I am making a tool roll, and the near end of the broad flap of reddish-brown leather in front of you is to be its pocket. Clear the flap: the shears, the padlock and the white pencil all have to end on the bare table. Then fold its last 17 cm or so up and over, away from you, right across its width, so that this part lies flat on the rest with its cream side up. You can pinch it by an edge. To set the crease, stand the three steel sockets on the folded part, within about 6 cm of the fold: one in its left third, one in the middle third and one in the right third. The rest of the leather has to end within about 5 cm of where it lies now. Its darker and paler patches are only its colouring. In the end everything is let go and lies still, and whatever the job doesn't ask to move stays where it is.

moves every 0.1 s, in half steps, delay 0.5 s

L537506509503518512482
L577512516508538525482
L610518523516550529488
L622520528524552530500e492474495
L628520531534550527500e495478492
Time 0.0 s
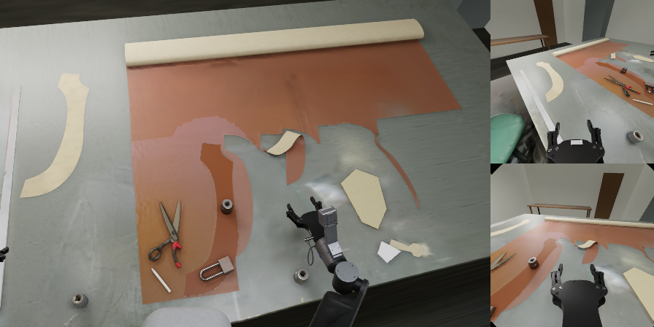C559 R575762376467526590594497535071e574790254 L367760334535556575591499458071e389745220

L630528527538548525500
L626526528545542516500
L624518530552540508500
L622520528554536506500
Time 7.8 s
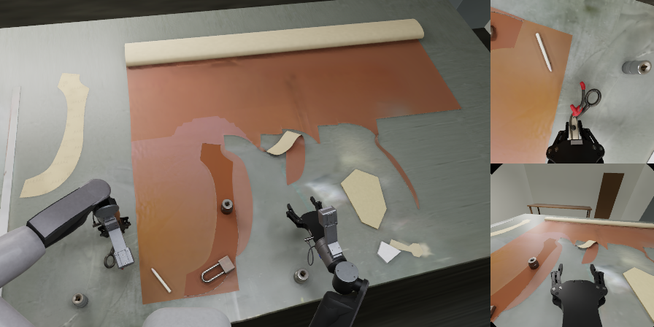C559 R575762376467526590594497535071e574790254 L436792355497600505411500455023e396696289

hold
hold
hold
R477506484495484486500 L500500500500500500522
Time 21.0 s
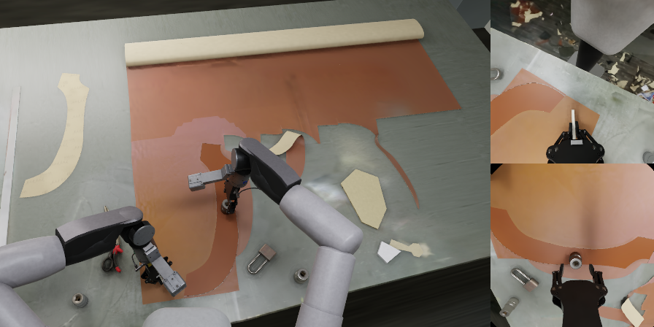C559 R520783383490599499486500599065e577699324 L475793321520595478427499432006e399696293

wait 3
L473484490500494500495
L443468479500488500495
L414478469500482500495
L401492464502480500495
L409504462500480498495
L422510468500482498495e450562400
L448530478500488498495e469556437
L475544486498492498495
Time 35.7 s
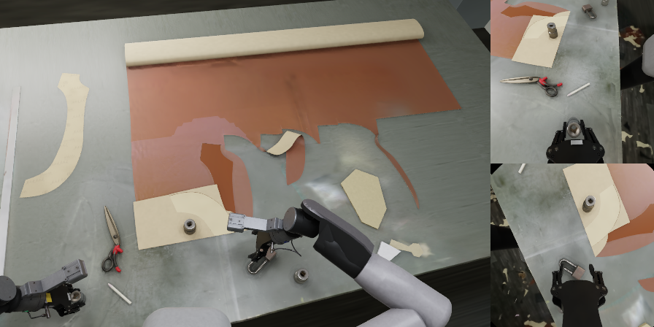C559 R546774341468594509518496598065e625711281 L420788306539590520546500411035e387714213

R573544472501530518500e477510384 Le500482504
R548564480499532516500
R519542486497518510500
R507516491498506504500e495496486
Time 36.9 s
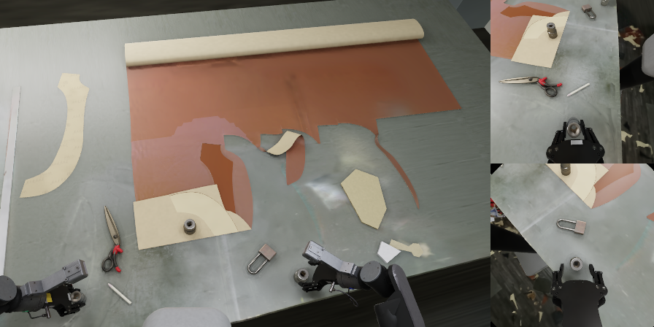C559 R581784328456586524548500588065e627730233 L421788306539590520546500411035e387712214

L586488601502520500490
L594494606500522500490
L594496606500522500490
L594496604502522498490
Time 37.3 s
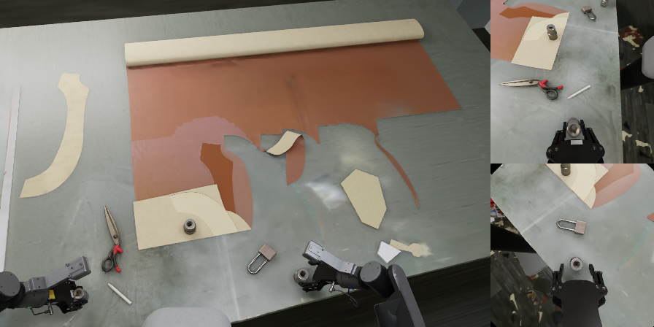C559 R581784328456586524548500588065e627730233 L427785314540590517541499409035e383714226

L592496604502522498490
L581504593500518500490e541536632
L572512582500514500490e547532612
L557528561498510498490
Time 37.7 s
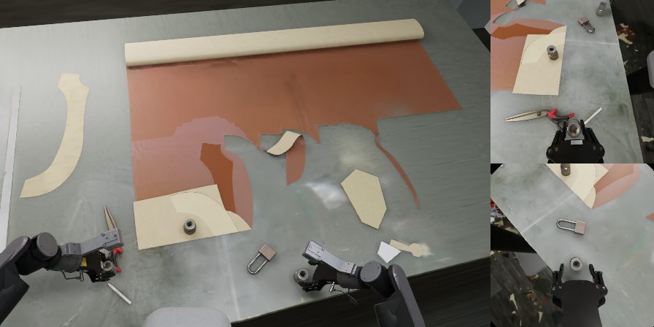C559 R581784328456586524548500588065e627730233 L443785332541590512529499404035e380720250

L539540543498508500490
L518544524
L509540509
L502524502
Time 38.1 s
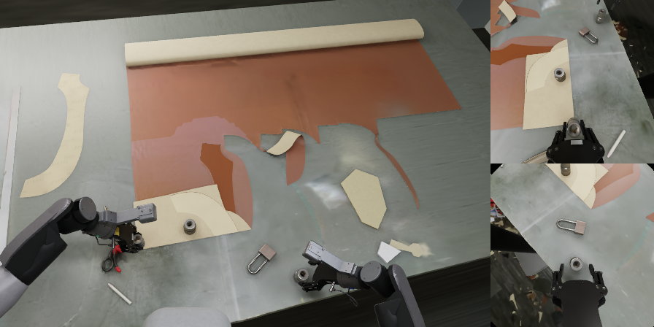C559 R581784328456586524548500588065e627730233 L460785351543590508516500401035e385725276

L500510500
hold
hold
hold
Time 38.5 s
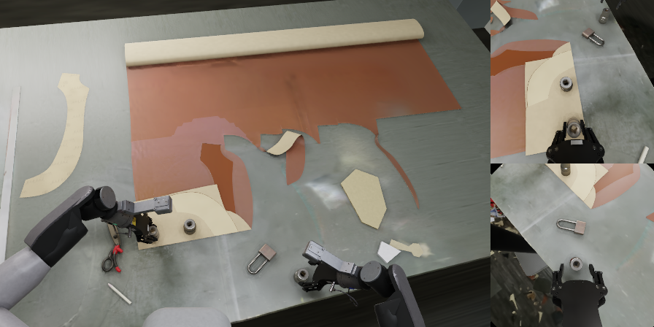C559 R581784328456586524548500588065e627730233 L465793357544590506513500401035e390729286

hold
R496530506 L498502500500502500522
R491560509 L498500500500502500522
R490558501496500500489 L494472498500500500517
R492542497496500500489e509474515 L492442497
R494522500498500500460e507474511 L494418500
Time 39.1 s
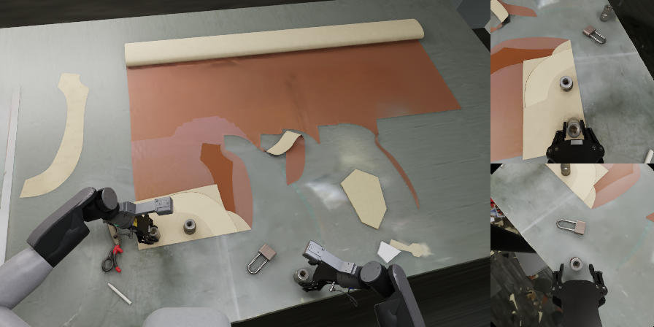C559 R581784328456586524548500588065e627730234 L465794357544590505513499401035e390729286

R500512494496498500466 L498410500502498498500
R500504498498500500478 L508422495502496496500e493460493
R502502498500500500482 L517438491502496494500e493466491
R502478498500500500482 L507470493
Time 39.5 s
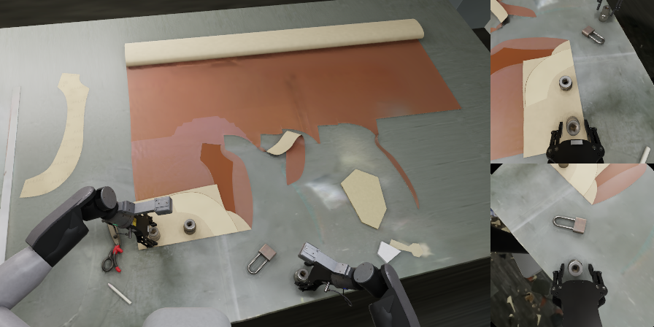C559 R579793330456586526548499588056e628729235 L464789356544590504512499401055e390727286

R500452498500500500482 L500490498
R500462504e500488498
R500484506e502488500
hold
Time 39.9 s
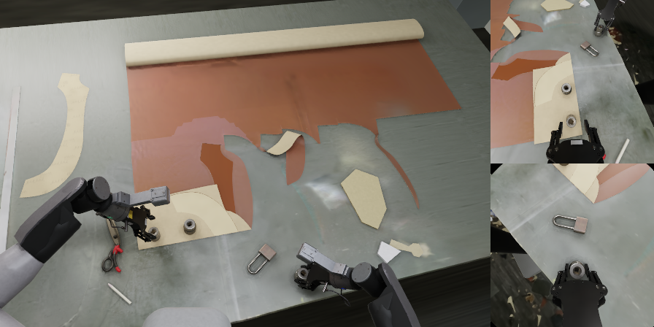C559 R579794330456586524548500588040e629727236 L466774355546589506515499401055e389722285

hold
hold
hold
R470484520500492500490
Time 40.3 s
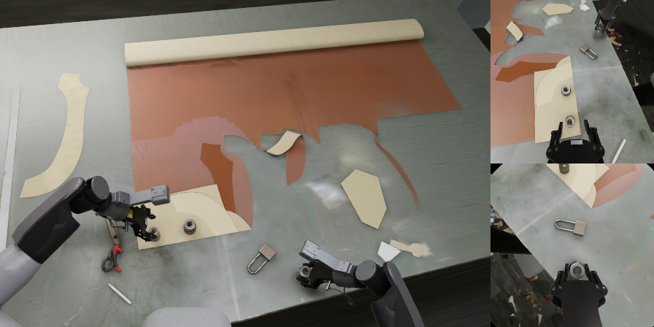C559 R580788329456586524548500588040e629726236 L466773355546589506515499401055e388721284

R441472537500484500490
R413474559502476498490
R402486570502472498490
R394496572500468498490
R394498572500468498490
R394500572500470498490
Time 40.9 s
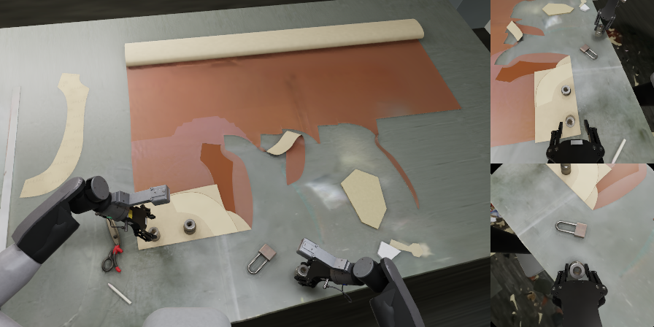C559 R574786332454586521543501590040e630724245 L466773355546589507515500401055e388720284

R394502572500470498490
R396504568500470500490e435500631
R398502566500472500490e426510618
R409514557498476500490
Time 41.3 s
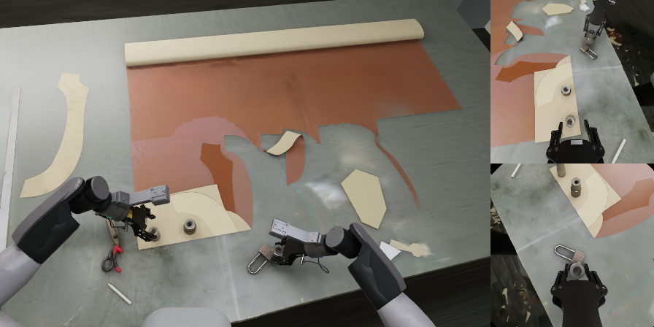C559 R553783347451586512524500597040e629718272 L466773355546589507515500401055e388720284

R420522550500478498490
R443532539500484500490
R460540527500490500490
R483542515
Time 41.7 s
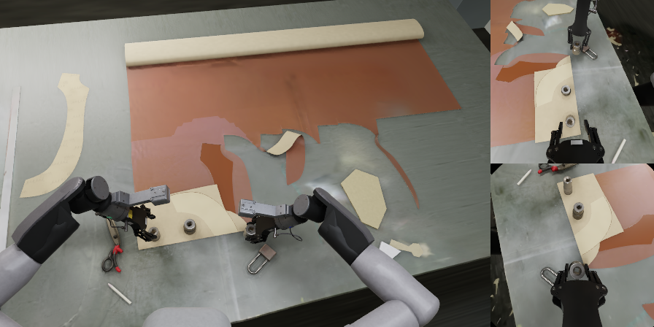C559 R532783361449586502504500600040e618715298 L466773355546589507515500401055e388720284

R492538505500498498490
R500524502
R502510500
R504502502
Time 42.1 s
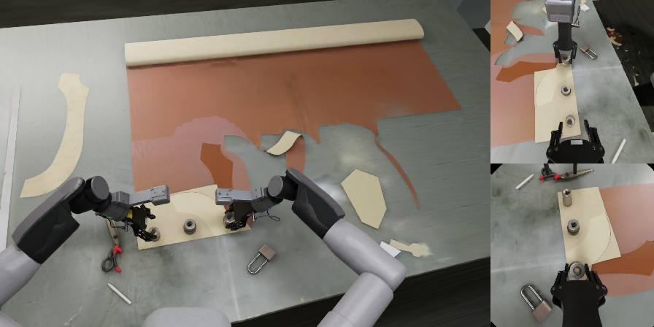C559 R519788369449586496492500600040e606717311 L466773355546589507515500401055e388720284

R504502502
hold
hold
hold
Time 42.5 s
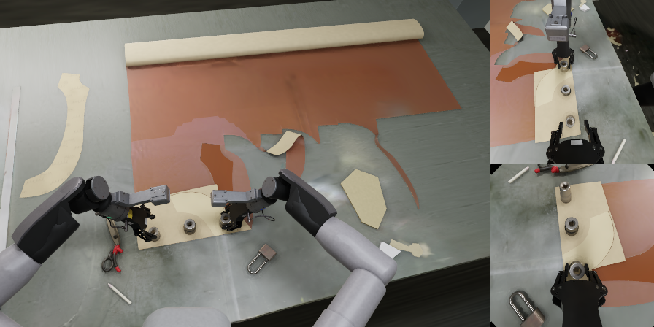C559 R518793370450586496491500600040e604719314 L466773355546589507515500401055e388720284

hold
R500498500500500500522
R500498500500500500522
R504468500500500500526
R510440501500500500513
R512414501500500500507
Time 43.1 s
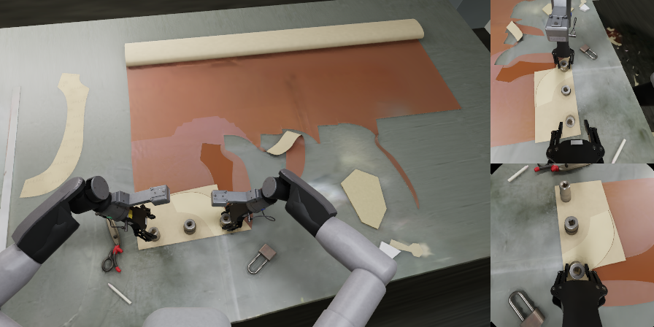C559 R518793370450586496491500600040e604719314 L466773355546589507515500401055e388720284

R512406497
R511422487502504502500
R512442475502506500500
R510472481
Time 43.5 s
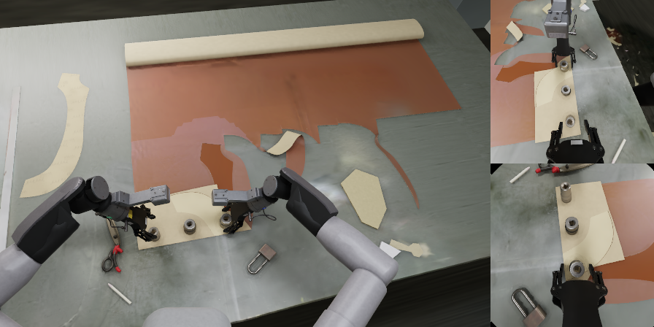C559 R520788370450587495491500600068e605717313 L466773355546589507515500401055e388720284

R500486494
hold
hold
hold
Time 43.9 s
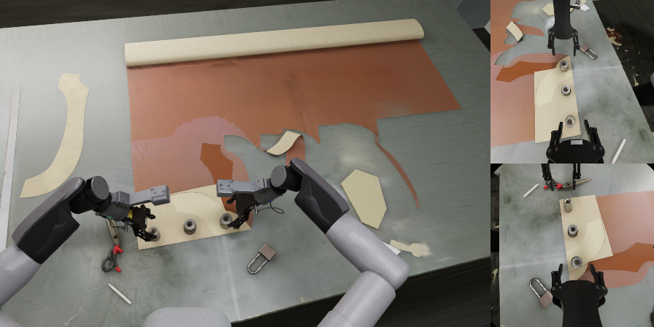C559 R523773367451587497494500600069e607712310 L466773355546589507515500401055e388720284

hold
hold
hold
hold
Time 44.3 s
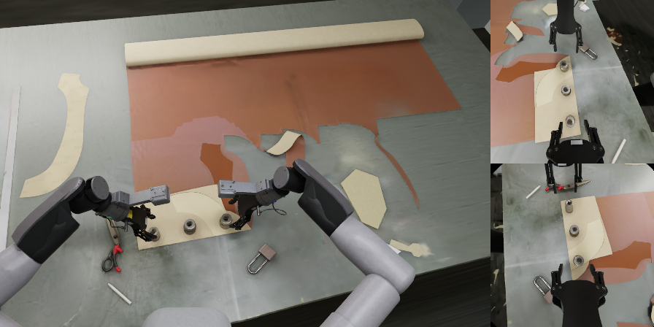C559 R523772367451587497493500600069e609711309 L466773355546589507515500401055e388720284

hold
hold
hold
hold
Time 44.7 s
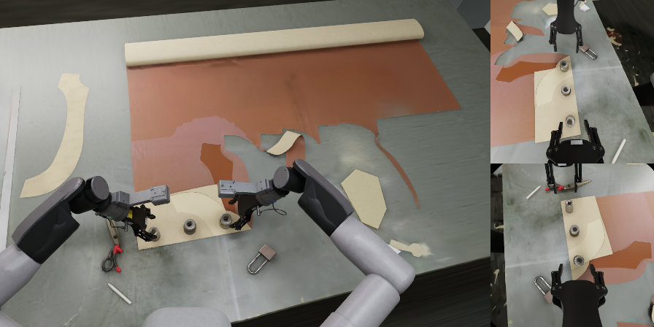C559 R523772367451587497494500600069e609711309 L466773355546589507515500401055e388720284

hold
hold
hold
hold
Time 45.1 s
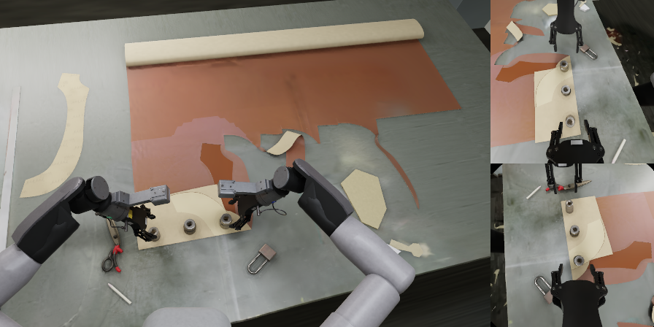C559 R523772367451587497494500600069e609711309 L466773355546589507515500401055e388720284

done
